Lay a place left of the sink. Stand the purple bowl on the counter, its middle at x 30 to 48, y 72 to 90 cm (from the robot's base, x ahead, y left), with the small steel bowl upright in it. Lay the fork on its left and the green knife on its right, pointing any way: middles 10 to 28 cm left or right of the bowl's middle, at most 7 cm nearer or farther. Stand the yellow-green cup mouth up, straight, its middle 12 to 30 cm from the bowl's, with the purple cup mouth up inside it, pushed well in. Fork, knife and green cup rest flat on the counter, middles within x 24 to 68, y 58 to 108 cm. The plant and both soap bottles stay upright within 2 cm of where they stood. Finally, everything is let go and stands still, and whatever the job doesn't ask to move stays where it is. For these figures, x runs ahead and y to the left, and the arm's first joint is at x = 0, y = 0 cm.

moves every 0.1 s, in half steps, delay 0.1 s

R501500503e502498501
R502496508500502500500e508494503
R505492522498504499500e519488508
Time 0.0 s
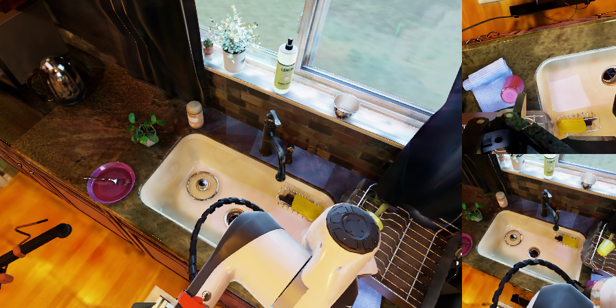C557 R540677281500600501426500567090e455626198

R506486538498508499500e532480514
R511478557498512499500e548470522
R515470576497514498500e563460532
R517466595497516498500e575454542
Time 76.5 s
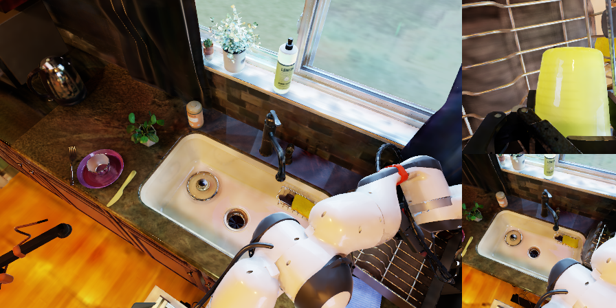C557 R620733335467593517443466575070e533646283

R496436495497506505490
R493468496495504504490
R494488494494504506490
R494498494494504506490
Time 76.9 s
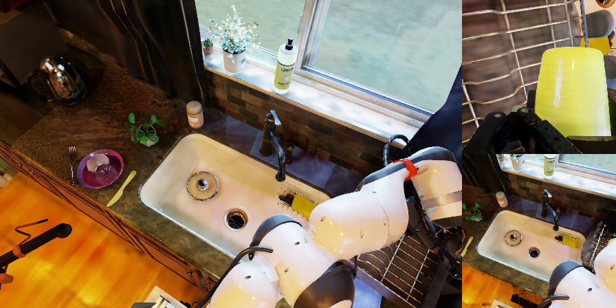C557 R620725335467593518443466575070e532643281

R494502494494506506490
R496502495494506506490
R496502495495506504490
R498502496497504505490
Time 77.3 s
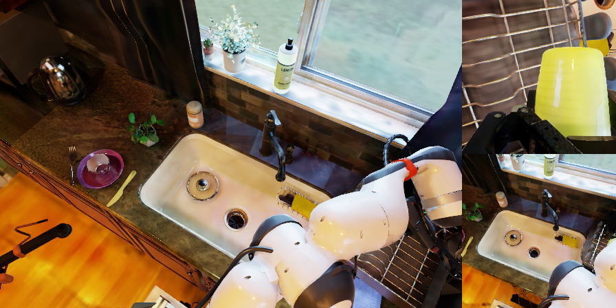C557 R619725335466592517445466576070e532643280

R502502497
R503504499
R504504501
R502504504
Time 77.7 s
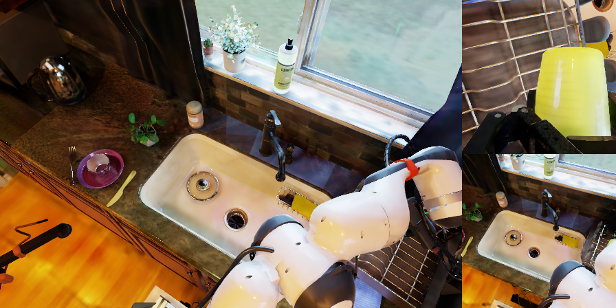C557 R619725334465592516446466577070e533644281

R501502506
R499498504
R499498504
hold
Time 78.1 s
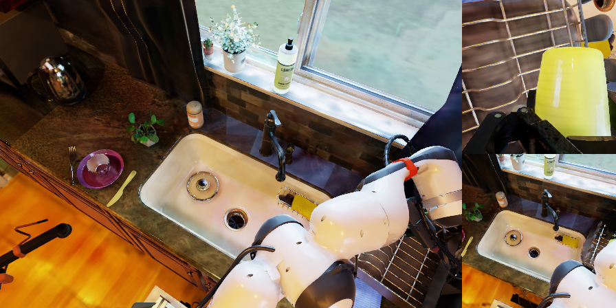C557 R620725334465592515446467577070e533645281

hold
hold
hold
hold
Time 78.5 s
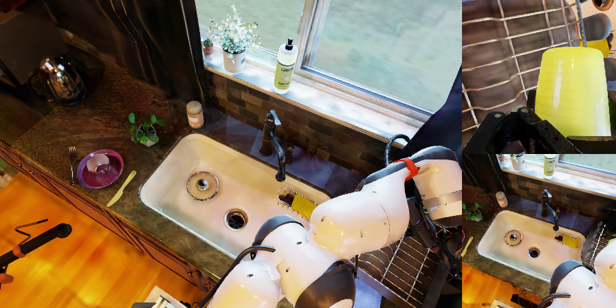C557 R620725335465592516446466577070e533644281

hold
R477482495506494499490
R458462492511490498490
R414432485521480497490
R374406480529474495490
R335402478538468494490
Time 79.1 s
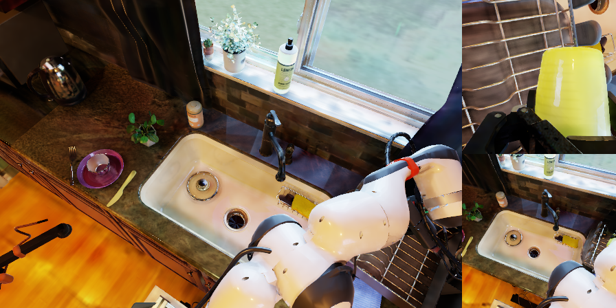C557 R614719335464591520442461572070e527638277

R307410477540464493490
R282442482543460492490
R270472486545460493490
R265500495545460493490
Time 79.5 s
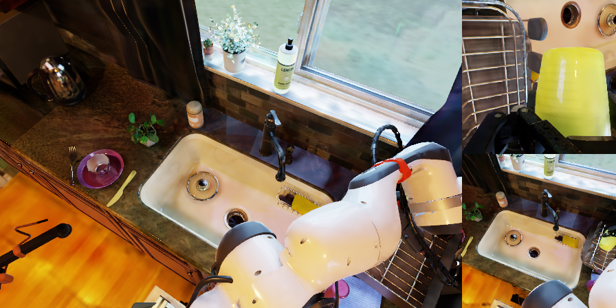C557 R595705335462588529432452556070e514623266

R261516500543460492490
R264524506543460490490
R268526511544460488490
R276526518544460488490
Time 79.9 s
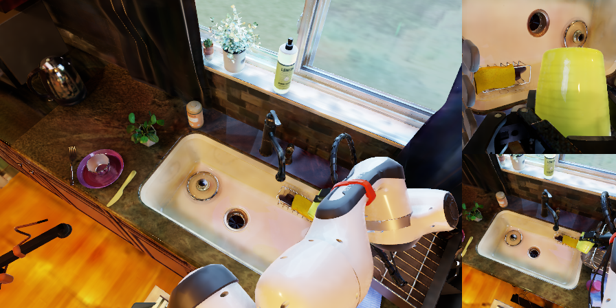C557 R561706338456581539423443530070e500613244

R281526524546462487490
R288528532546464487490
R293532535546464487490
R299536541544464488490
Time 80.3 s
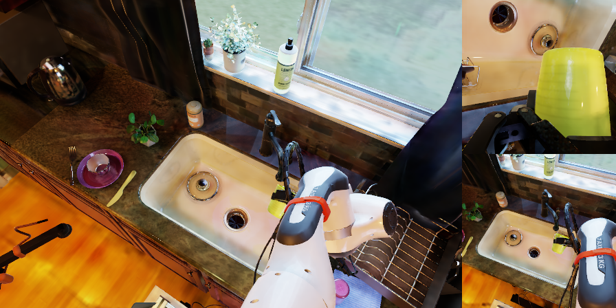C557 R531709346450572547419441504070e495611232

R304540544544464488490
R311544551542464487490
R318548556542464487490
R326554561540464486490
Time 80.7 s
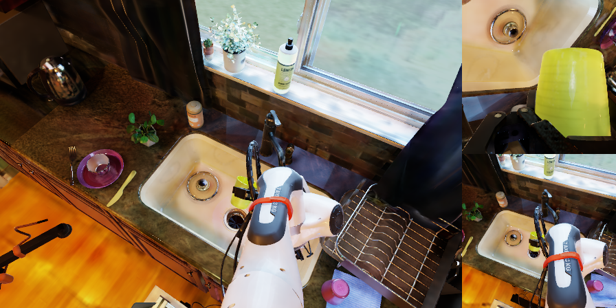C557 R503712356441562553420444477070e494611231

R335560567540466483490
R343570572538466482490
R347576577536466481490
R352578585536466481490
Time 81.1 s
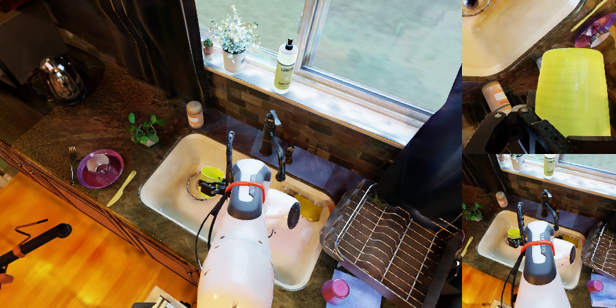C557 R477717367434551555425452454070e492612242

R350578591536466481490
R348580594538464482490
R348582594538464482490
R348584594537462484490
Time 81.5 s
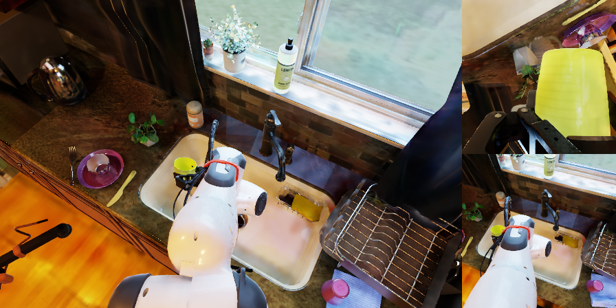C557 R453724381427543554432466435070e484615261

R350586595537464484490
R348588597537464484490
R348590597539464485490
R355590594538466486490
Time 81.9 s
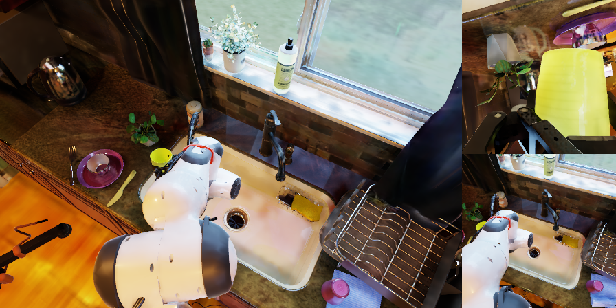C557 R433731394421536549442480421070e475623278

R362590591536468485490
R392588570528474487490
R417584554522480488490
R445578533515488491490
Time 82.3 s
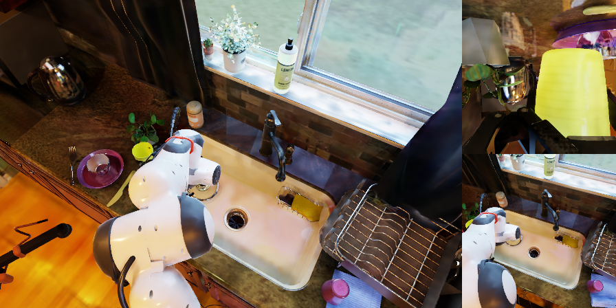C557 R414740407415532542454494412070e466637293

R462574521513492492490
R475570510508494491490
R479568503507496493490
R485552497504496493490
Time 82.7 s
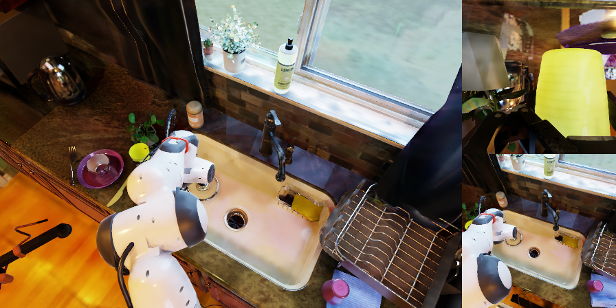C557 R409749411414531541456498410070e462646299

R487536494504496493490
R491524492504498493490
R492514490504498493490
R494514487504498493490
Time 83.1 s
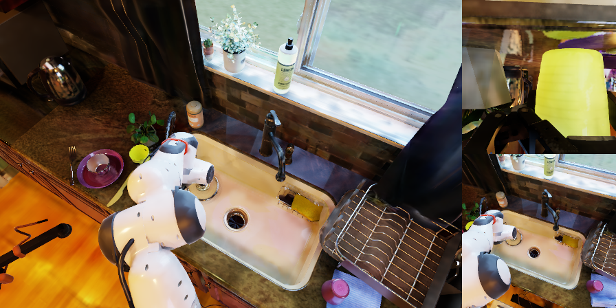C557 R408753413414531541457498410070e461649301

R495514485504498493490
R495514485503498495490
R499514487
R502510489
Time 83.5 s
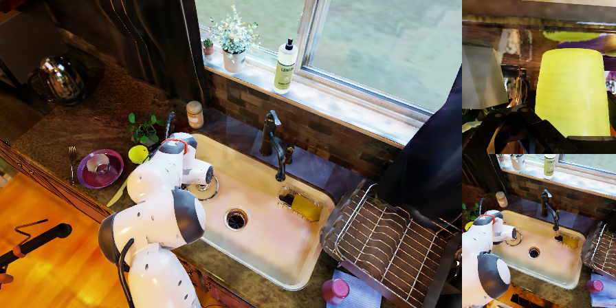C557 R407754412414531540458501409070e461649301

R503506492
R503502495
hold
hold
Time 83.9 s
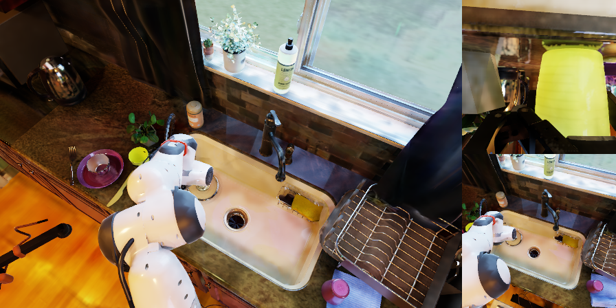C557 R407755411414532540458501409070e461649301

R501498498499502497520
R501498498498502499520
R502498497498500499520
R501496498500500500513
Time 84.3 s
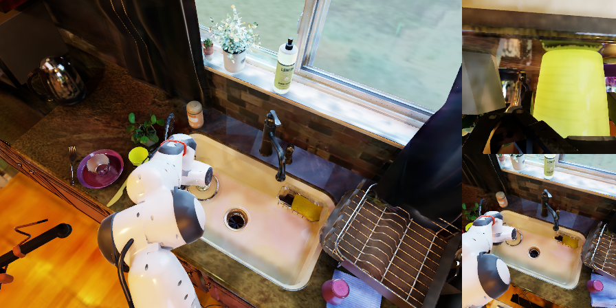C557 R407756411415533540458502409087e461649301

R501494498
R500494500
R500494500
hold
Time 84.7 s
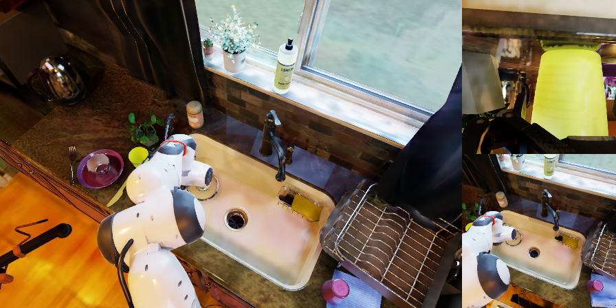C557 R407755411415533541458502409090e461649301

hold
hold
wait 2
R523492491
R545484479
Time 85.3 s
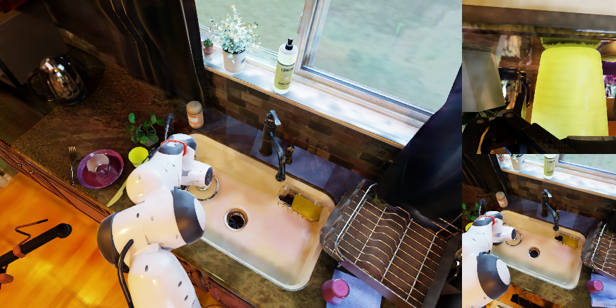C557 R407755411415533541457502410090e461647300

R584464459498500496500
R611446439495498492500
R627422418485498479500
R632402404477500466500
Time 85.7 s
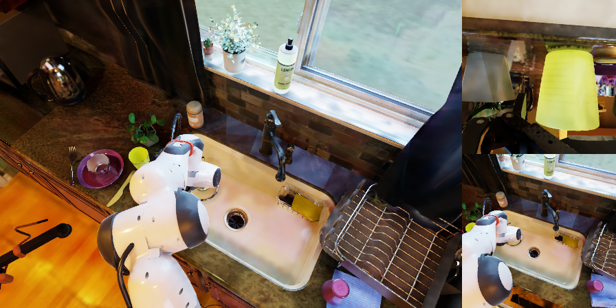C557 R422752406418539541457503410090e465640295

R631396394469504456500
R625394388466506449500
R621404381466508447500
R622416379465508444500
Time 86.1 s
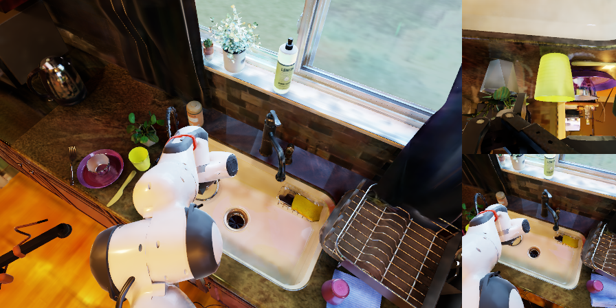C557 R443738392432566533457502410090e473624278

R626430379465510444500
R625440386467510448500
R591456416478510464500
R593464420479510462500
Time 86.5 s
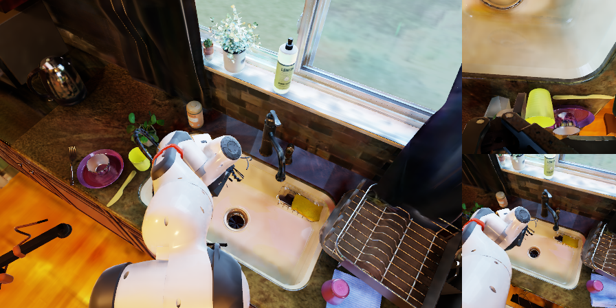C557 R462729376455587522456500410090e482615260

R567478446484510473500
R589478434481510464500
R612480420476510453500
R638480402469510444500
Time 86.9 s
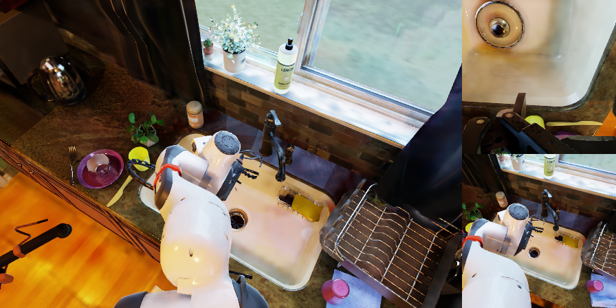C557 R474728366473595514455500411090e489612250

R650480390469510442500
R654484388468510439500
R657494387468510436500
R657502387469510434500
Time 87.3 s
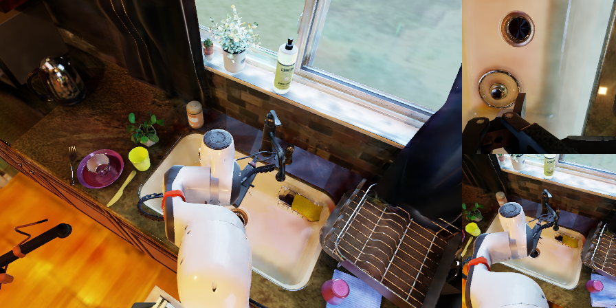C557 R495727349503600498456500410090e494611241

R658512390468510432500
R656518392468510432500
R657526395469508430500
R657530395471506431500
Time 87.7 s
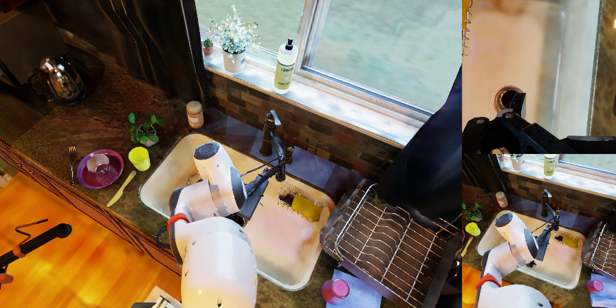C557 R516731331535592482456499410090e494611239

R658536397471506431500
R658540400471506431500
R658542405470506428500
R657544406470504428500
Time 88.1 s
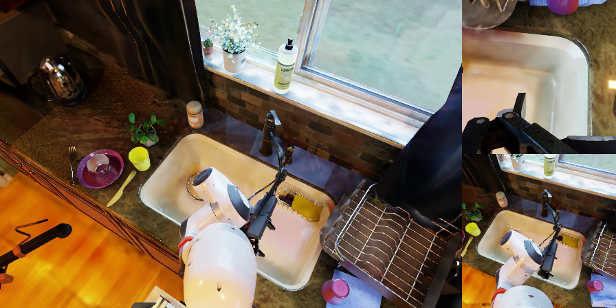C557 R535738316558576471458498409090e492611243

R657546409470504428500
R661548411472502429500
R657550424478502438500
R654554433482502447500
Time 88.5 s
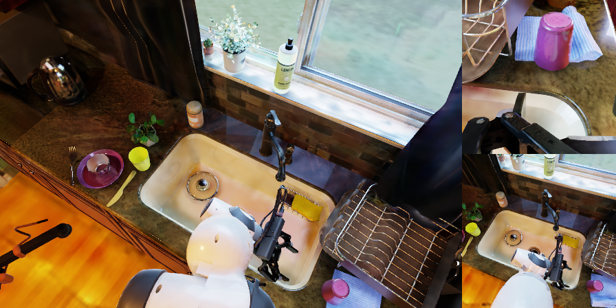C557 R554747300578550462458497409090e490614258

R631548457491502463500
R610542478498502475500
R579524504503502481500
R557508518505502484500
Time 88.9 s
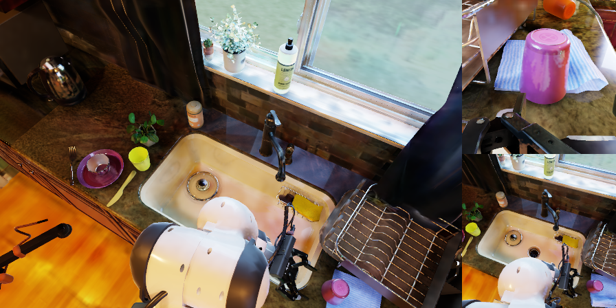C557 R568755289584535459458495410090e489621275

R543500526508500488500
R536496526508500491500
R534494522508500491500
R534492522508500491500
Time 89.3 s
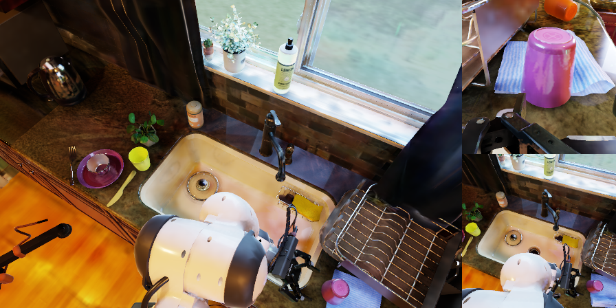C557 R571756289585533459458495410090e489623279

R531494515505502492500
R521498509503502495500
R512500503
hold
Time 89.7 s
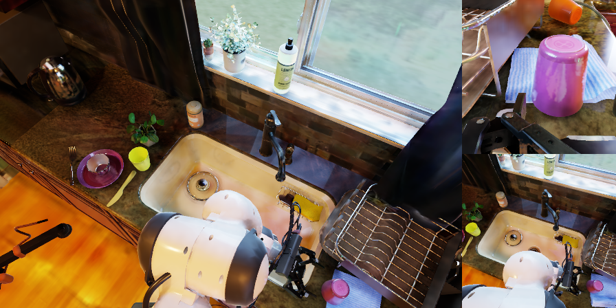C557 R575755291586531459457500410090e489624281

hold
hold
R496498499
R496498499
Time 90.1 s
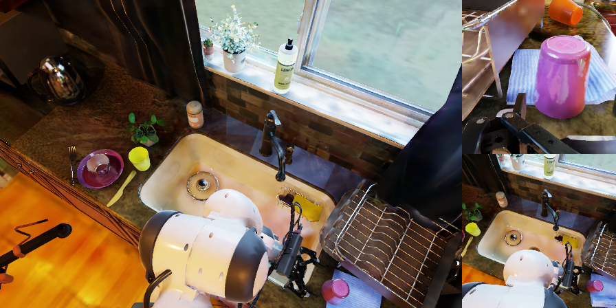C557 R575755292586531459457500410090e489625281

R496498499
R496498499
R496498499
R496498499
R496498499
R496498499
R496498499
R496498499
R496498499
R496498499
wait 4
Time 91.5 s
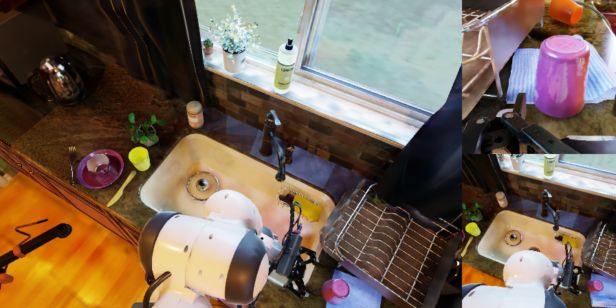C557 R575755291586531459457500410090e489624281

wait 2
R518506495
R534510489
R550516482
R560522474
R564526472
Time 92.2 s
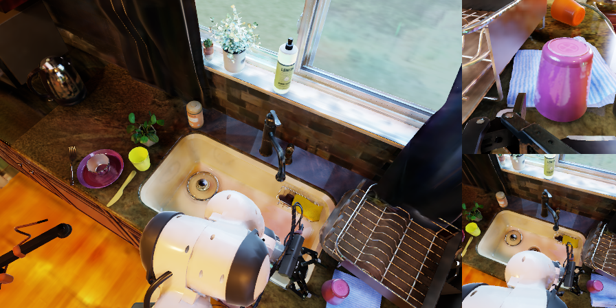C557 R577755291586531460458500409090e490624281

R565528473
R561528480
R558528485
R546524492
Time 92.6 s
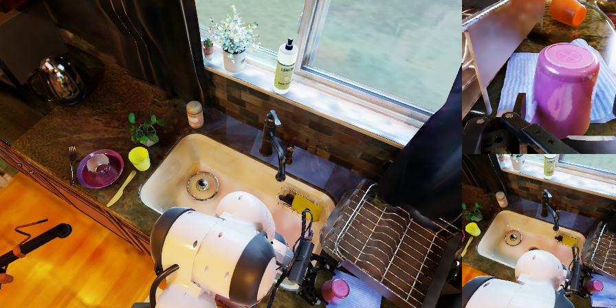C557 R584757286586532459458498409090e493626282

R534518499
R526516500
R522512503
R521512501
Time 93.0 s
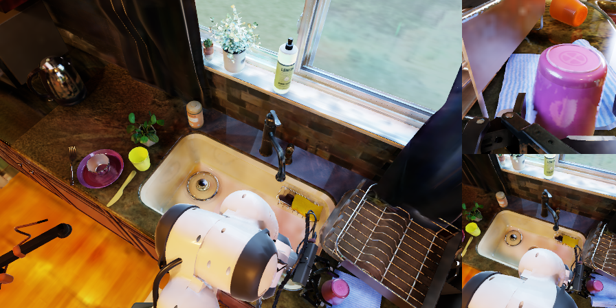C557 R586759285586532459458498409090e494627285

R521512501
R519510500
R514508500
R507506500
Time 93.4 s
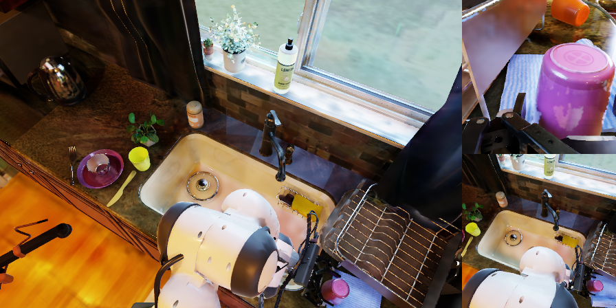C557 R588760285586531459457499410090e494629286

hold
hold
hold
R497496501
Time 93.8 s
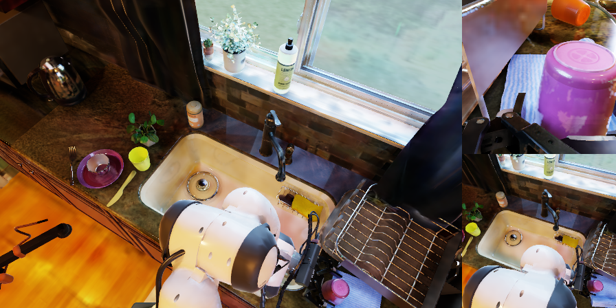C557 R589760286586531459457500410090e494630288

R497496501
R497496501
R497496501
R497496501
R497496501
R497496501
R497496501
R497498501
hold
R497498498
R498500496
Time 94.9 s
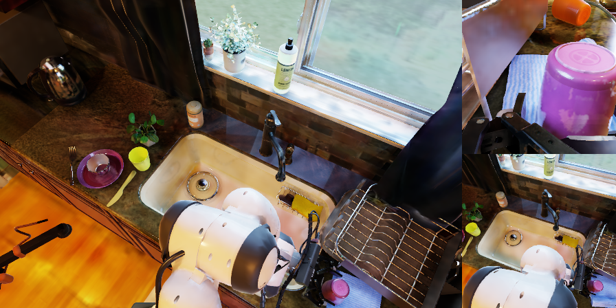C557 R589760286586531459457500410090e494630287

R498500496
R498500496498500499460
R497500498498500499460
R498498499498500499460
R498498499500500500460
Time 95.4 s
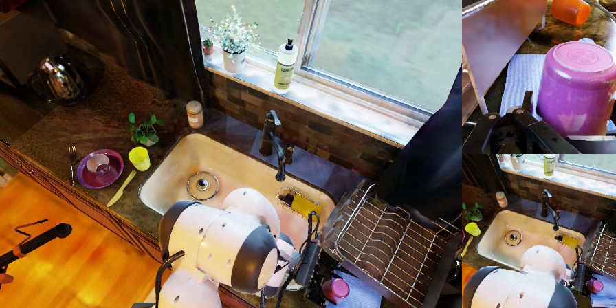C557 R589760286586531459457500410074e494629287

R500498500500500500460
R499498502500500500460
R499498502500500500460
hold
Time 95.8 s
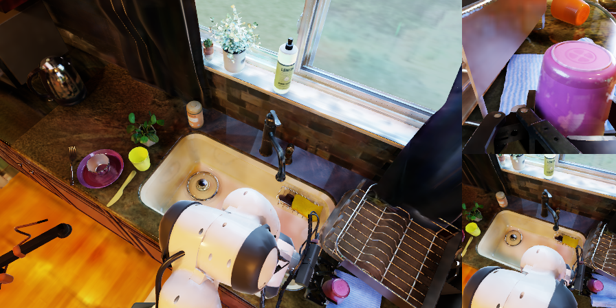C557 R589760286586531459457500410071e494629287

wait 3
R496484502
R493468503
R490448505
R485432505
R484436502
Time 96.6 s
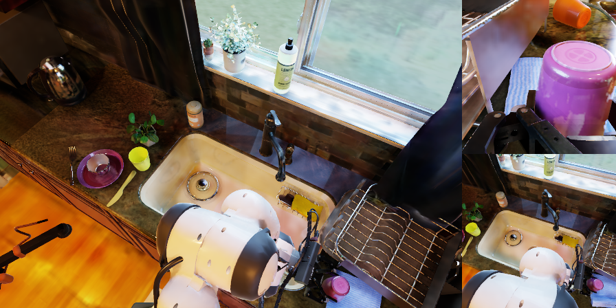C557 R588757287586531460458500409071e494627284

R485446497
R488464492
R493478488
R496488488
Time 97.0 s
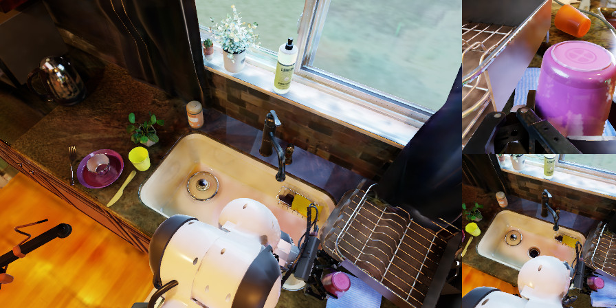C557 R586750288586532461459501409071e494622276

R499492490
R500494493
R502494494
R501494496
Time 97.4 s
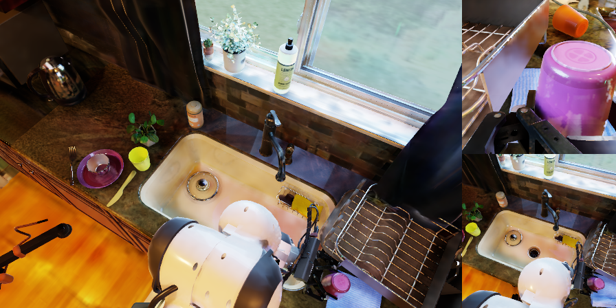C557 R586749287586532460458500409071e494621274

R501496498
hold
hold
hold
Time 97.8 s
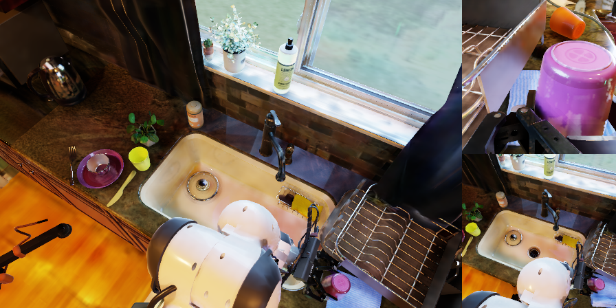C557 R586749287586531459457500410071e494621274

hold
R503500502
R503500502
R503500502
R502500504
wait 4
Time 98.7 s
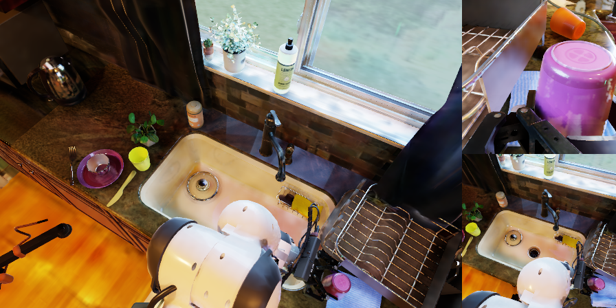C557 R586748287586531459457500410071e493620273

hold
R485488516503500507490
R468472534507500514490
R437446564515500529490
R410424587523500539490
R385410599528500549490
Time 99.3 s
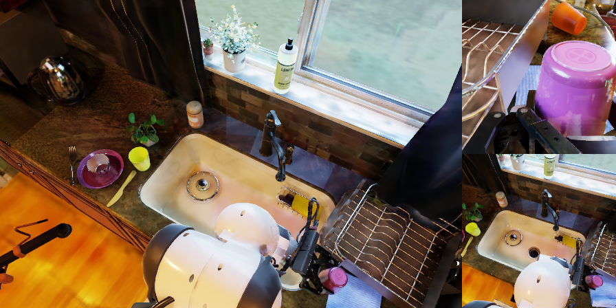C557 R580745295582540459456499410071e493617265

R372404601530500553490
R361408596530498553490
R356416592530498553490
R351426589529498550490
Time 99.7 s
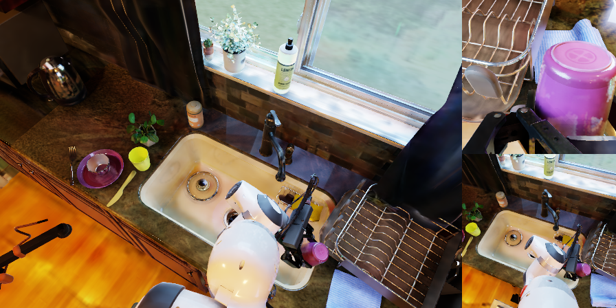C557 R563734309569564465455500411071e495612247

R349436588528500549490
R349442588526500548490
R349444588526500548490
R351448589526500548490
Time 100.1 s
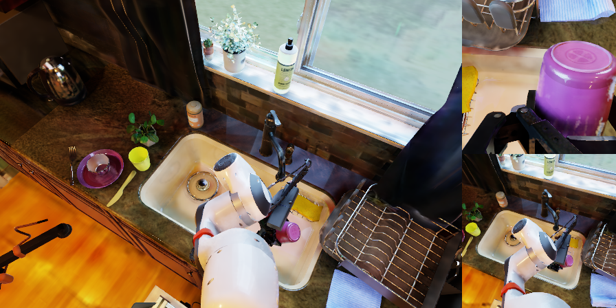C557 R536725325544587477454500411071e497612234

R352452592527502551490
R353458597528502552490
R354466603531502556490
R356474607533500560490
